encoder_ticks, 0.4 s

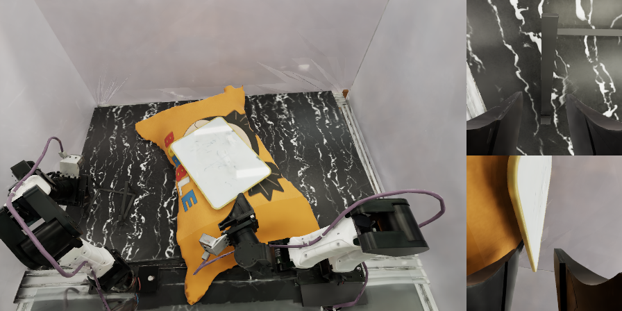R joints 91 78 21 39 67 -77, 163 -49 174, 91 39 -11, 8 11 99, 36. L joints 43 88 52 -32 26 49, 261 479 63, 55 -10 -83, -19 -98 0, 42. Camera -166 -36 882, 57 0 -82, -4 -100 -3
3087,2933,2292,2490,2814,1167,36,2543,3047,2635,1683,2349,2603,42

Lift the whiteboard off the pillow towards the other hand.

3050,2977,2298,2556,2769,1123,36,2544,2911,2660,1552,2445,2706,42
